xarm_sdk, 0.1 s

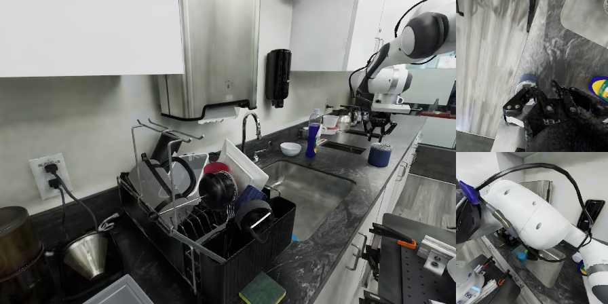R 256 -671 148, 0 1 -100, 98 20 1, 38. Camera 257 565 464, 54 -77 -35, -82 -57 0
arm.set_servo_cartesian([255.9, -670.9, 148.1, 179.6, -0.8, 101.5])
arm.set_gripper_position(370)

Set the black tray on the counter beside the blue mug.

arm.set_servo_cartesian([263.5, -631.7, 149.4, 179.5, -0.4, 101.1])
arm.set_gripper_position(424)
